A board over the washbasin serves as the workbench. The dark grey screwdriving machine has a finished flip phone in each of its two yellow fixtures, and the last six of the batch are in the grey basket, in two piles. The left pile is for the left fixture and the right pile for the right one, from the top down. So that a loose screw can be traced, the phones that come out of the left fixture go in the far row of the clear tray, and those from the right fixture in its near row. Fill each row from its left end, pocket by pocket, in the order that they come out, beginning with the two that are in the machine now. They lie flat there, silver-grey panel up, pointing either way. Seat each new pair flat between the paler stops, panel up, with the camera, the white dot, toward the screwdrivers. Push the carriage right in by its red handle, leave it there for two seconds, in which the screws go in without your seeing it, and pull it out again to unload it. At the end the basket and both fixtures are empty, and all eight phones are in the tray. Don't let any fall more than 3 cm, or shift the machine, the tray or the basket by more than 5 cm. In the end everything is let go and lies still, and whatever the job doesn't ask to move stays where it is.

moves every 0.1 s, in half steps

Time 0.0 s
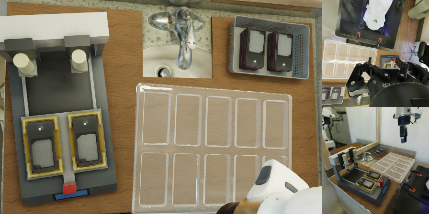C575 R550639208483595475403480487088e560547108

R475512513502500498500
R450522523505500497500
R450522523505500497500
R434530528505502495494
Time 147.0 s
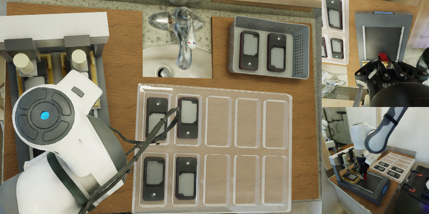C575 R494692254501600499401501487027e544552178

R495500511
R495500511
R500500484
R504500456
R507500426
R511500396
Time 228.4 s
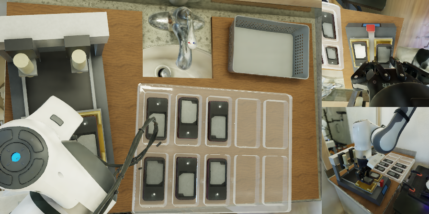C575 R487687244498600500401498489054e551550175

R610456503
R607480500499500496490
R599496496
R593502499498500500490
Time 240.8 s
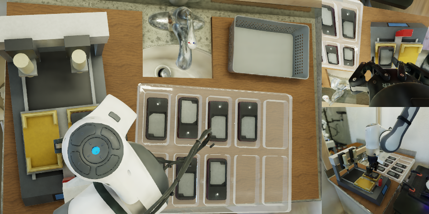C575 R510694245502600501401502487069e555548173

R482510496
R483510494
R483510494
R483510494
R483510494
R483510494
R483510494
R483510494
R482486496
R482462496
R480456506
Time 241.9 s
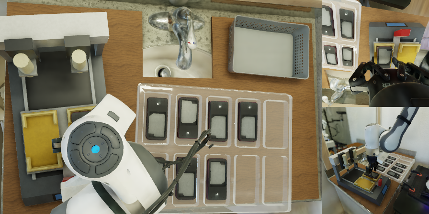C575 R508693245500600501401500488069e555548173

R486450515
R499472514
R504492509
R506508501
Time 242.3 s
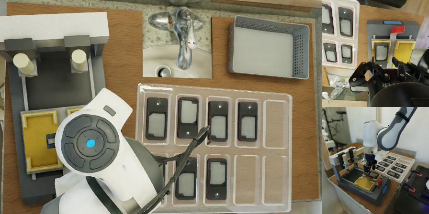C575 R506690248500600501401500488069e554548172

R506514499
R504512501
R502512502
R497512505
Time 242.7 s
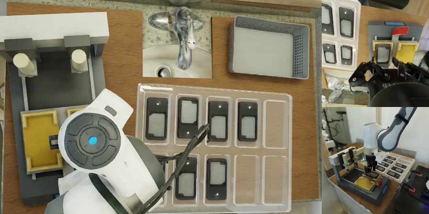C575 R507693247500600499401500487069e555549174

R496512507
R494512507
R494508507
R494502507
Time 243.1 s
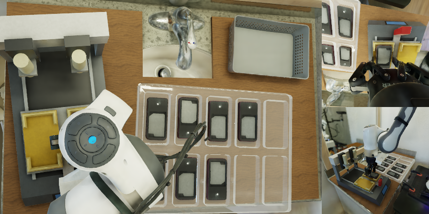C575 R507696246500600499401500486069e556550177

R494496509
R496494509
R496492509
R497494505
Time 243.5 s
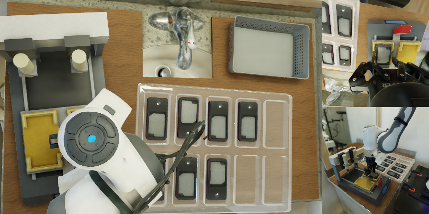C575 R507696247500600499401500486069e556551177

R499496504
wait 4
R502498498
R504498499
R504498499
R504500499
R504498499
R504498499
R502498498500500500460
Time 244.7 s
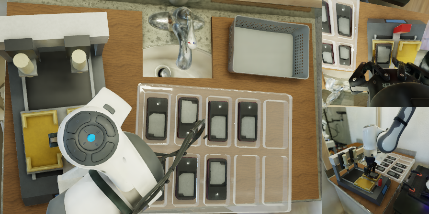C575 R507695248500600500401500487068e556551177

R502500498500500500460
R502498498500500500460
R502498498500500500460
R501472496500500500460
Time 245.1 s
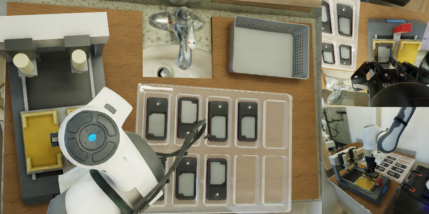C575 R507695248500600500401500487054e556550176

R501444496500500500460
R532422487500502500460
R565410476
R593432468501502496490
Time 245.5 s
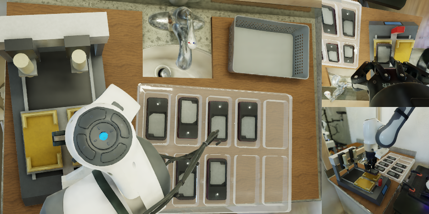C575 R510686248498600499401498489054e553547168

R609460461
R606484457501502496490
R602500456
R601506462500502500490
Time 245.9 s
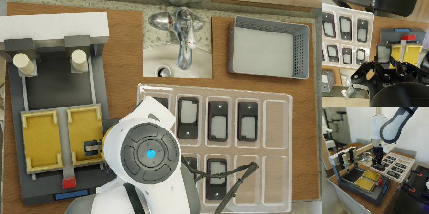C575 R525683243500600499400500490054e550543156

R597506469500502500490
R596508473502502500490
R595508472502502500490
R590510473504502501490
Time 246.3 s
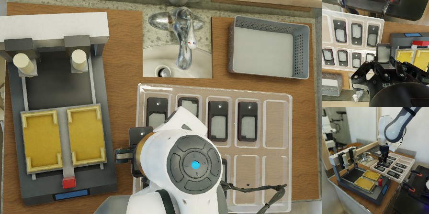C575 R539685239501600499400501492054e549542151

R592510474504502501490
R593510472504502501490
R590510473502502502490
R592510474502502502490
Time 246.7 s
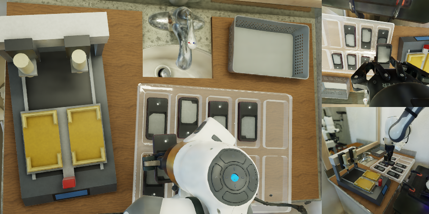C575 R553686235501600499400501494054e549542149

R592510474502502502490
R590510475504502501490
R590512473504502501490
R591512471502502500490
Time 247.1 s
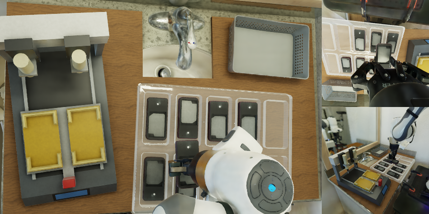C575 R566688231501600499400500496054e551542148

R590512473
R592512474502502500490
R596512475
R594514474502500500490
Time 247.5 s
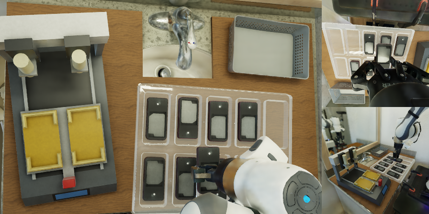C575 R580689227500600500400500499054e553542148

R595516472500500500490
R596520473
R592522474500500500490
R594528476
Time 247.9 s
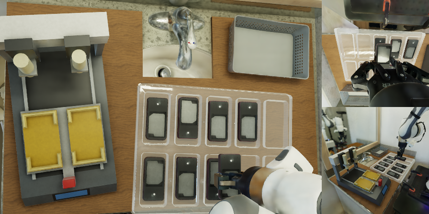C575 R593690222501600500400501501054e557542149

R593532478500500502490
R590534482
R588546485500500502490
R583554488
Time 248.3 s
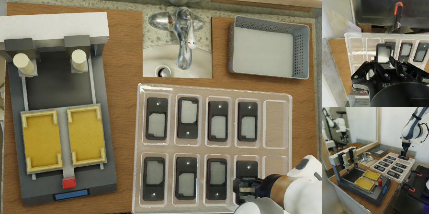C575 R606693218502600500400502503054e563542152

R570556491499500504490
R552560497
R536560504
R525556508
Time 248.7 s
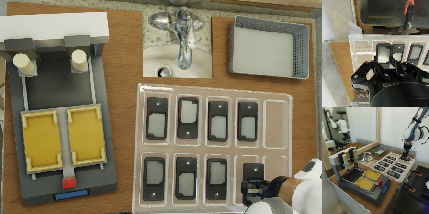C575 R613699216501600499400501503054e571544157

R519552506502500502490
R515542507
R511536507
R509532506
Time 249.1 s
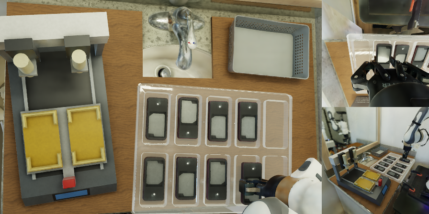C575 R614704216500600500400500503054e576546160

R509530506
R507532506
R506532508
R505528507
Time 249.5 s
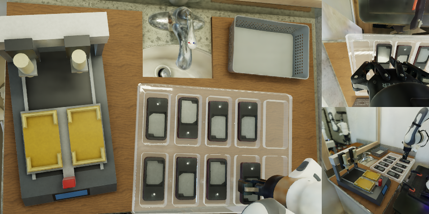C575 R614706216500600500400500503054e579547162

R504522509
R504518509
R502514509
R502512509
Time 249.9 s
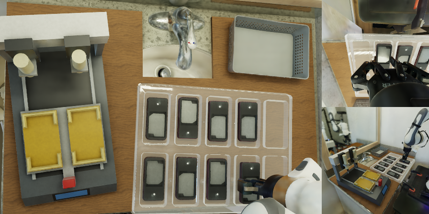C575 R615707216500600500400500503054e580548162

R502512509
R501512506
R501510504
R502506502
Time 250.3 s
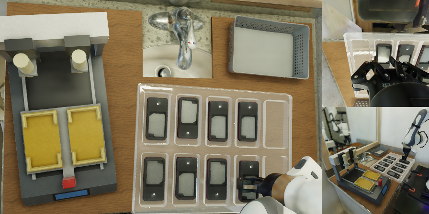C575 R615709217500600500400500503054e581549164

hold
hold
hold
hold
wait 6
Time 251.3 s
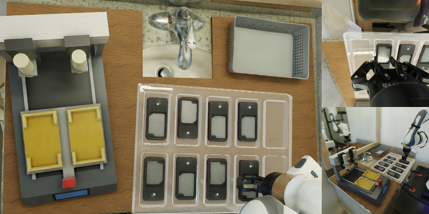C575 R615709217500600500400500503054e582549164

R498498498500500500515
R498498498500500500515
R498496498500500500515
R498496498500500500509
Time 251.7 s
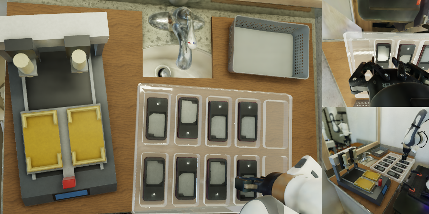C575 R615709217500600500400500503069e582549164

R498470500
R496444499
R495410505
R494384507
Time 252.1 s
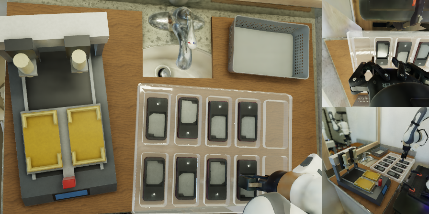C575 R615702219500600501400500504069e576547160

R495370513
R496366519
R497376524
R494386527
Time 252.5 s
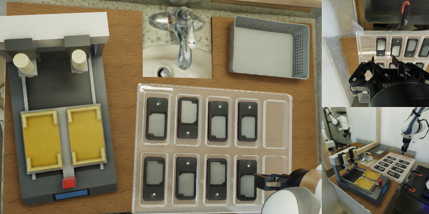C575 R616683222502600500400502505069e562542150

R491426521
R489460514499496506500
R488488508499496506500
R488504506498496508500
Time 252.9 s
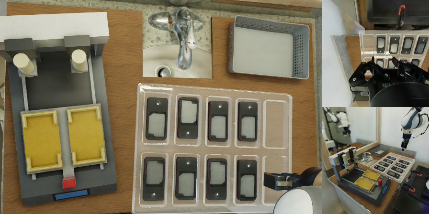C575 R616676224503600500400503505069e557541146

R488506506498496508500
R488506508500496508500
R492504508501498506500
R498504508
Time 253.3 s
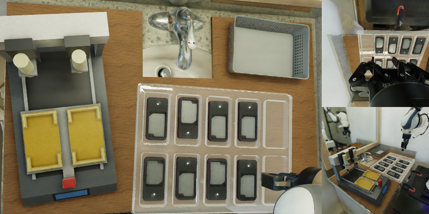C575 R614676224501600500400501503069e557541146

R501504506
R503504503
R504502501
R504500499
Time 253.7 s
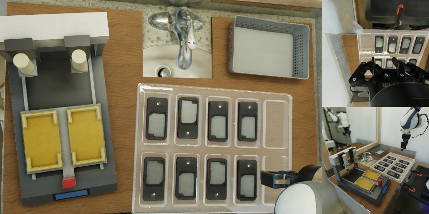C575 R614676225500600500400500503069e558541147

R502500498
R502498498
hold
hold
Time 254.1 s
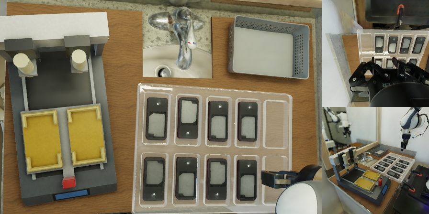C575 R615676225500600500400500503069e558541147

hold
hold
hold
hold
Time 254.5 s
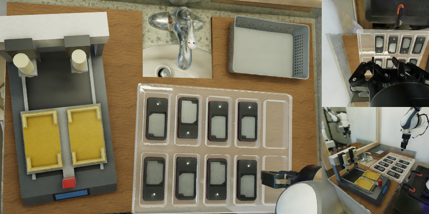C575 R615676225500600500400500503069e558541147

hold
hold
hold
hold
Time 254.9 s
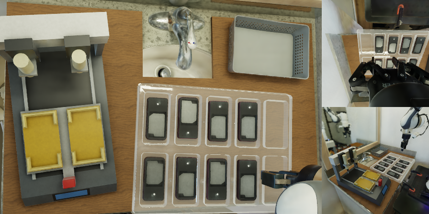C575 R615676225500600500400500503069e558541147

hold
hold
